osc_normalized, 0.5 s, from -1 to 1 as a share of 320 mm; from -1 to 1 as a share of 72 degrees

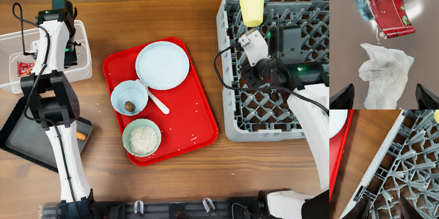R 375 -212 199, 52 12 -85, 45 -88 16, 31. L 513 369 29, 3 36 -93, 97 20 11, 63. Camera 40 23 891, 30 0 -95, -3 -100 -1

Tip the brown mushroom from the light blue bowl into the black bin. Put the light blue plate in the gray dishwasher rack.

[0.015, 0.196, -0.072, -0.166, -0.015, 0.392, 0.37, -0.053, -0.058, 0.288, -0.018, -0.072, -0.224, -0.35]
